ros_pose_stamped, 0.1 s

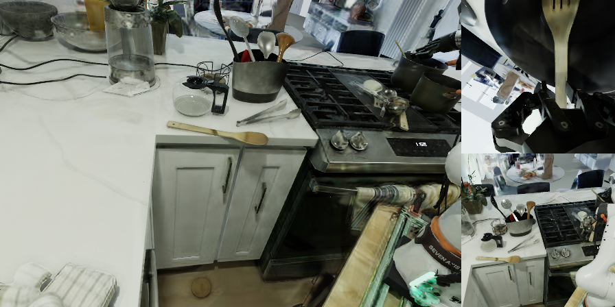R 342 -821 182, 69 -38 -61, 10 89 -44, 38. Camera 215 635 445, 44 -64 -63, -74 -66 15
pose: {position: {x: 0.3424, y: -0.8209, z: 0.1816}, orientation: {x: -0.039, y: 0.897, z: -0.228, w: 0.377}}
gripper: {position: 0.0382}

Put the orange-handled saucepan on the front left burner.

pose: {position: {x: 0.3403, y: -0.8188, z: 0.1841}, orientation: {x: -0.039, y: 0.897, z: -0.228, w: 0.375}}
gripper: {position: 0.0374}
